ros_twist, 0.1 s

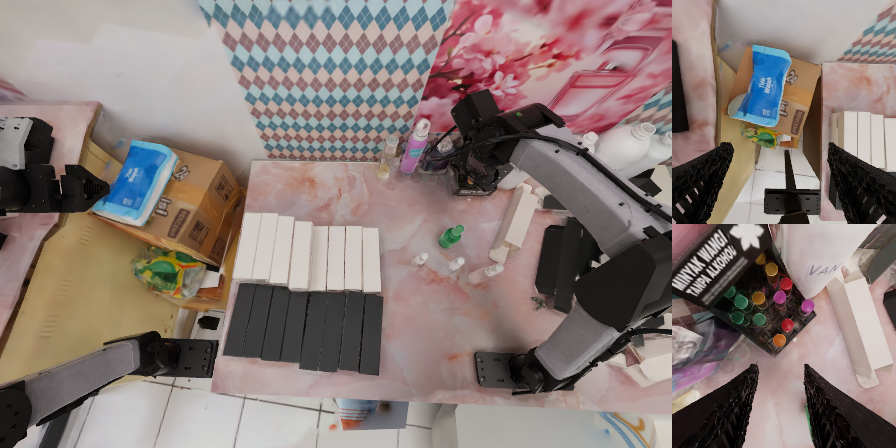R 423 -308 135, 29 -32 -90, -74 -68 0, 45. L 274 445 314, 49 1 -87, 1 -100 0, 94. Camera 67 -3 705, 36 3 -93, 3 -100 -2

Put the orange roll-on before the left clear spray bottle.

right_twist: {linear: {x: 0.027, y: -0.017, z: -0.025}, angular: {x: 0.08, y: 0.03, z: -0.06}}
right_gripper: {position: 0.046}
left_twist: {linear: {x: 0.000, y: 0.000, z: 0.000}, angular: {x: 0.00, y: 0.00, z: 0.00}}
left_gripper: {position: 0.094}
